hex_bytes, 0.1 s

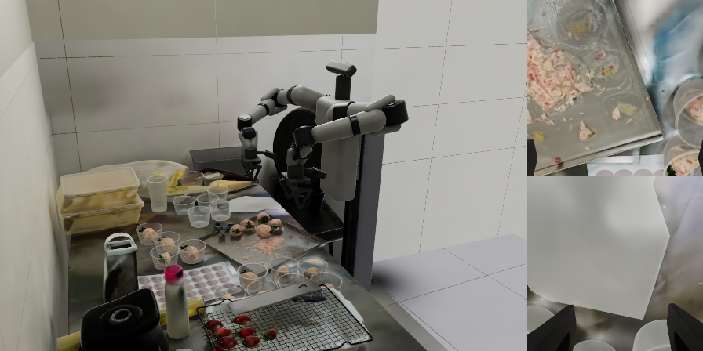R -51 709 1923, 3 100 1, 31 0 -95, 50. L 107 635 1485, -1 100 0, 35 0 -94, 89. Camera 858, 0 34 94, 100 0 0

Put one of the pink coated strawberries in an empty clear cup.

8008008008008008006B57FA8157EC80080080001F
